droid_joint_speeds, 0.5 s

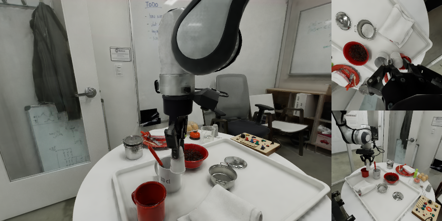R joints 12 33 10 -118 -12 149 -8, 540 231 196, 0 -1 -100, -63 77 -1, 37. Camera 225 436 415, 85 -46 -25, -48 -88 -3

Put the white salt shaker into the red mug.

[0.12, 0.12, 0.02, 0.19, -0.03, -0.08, 0.03, 1.00]
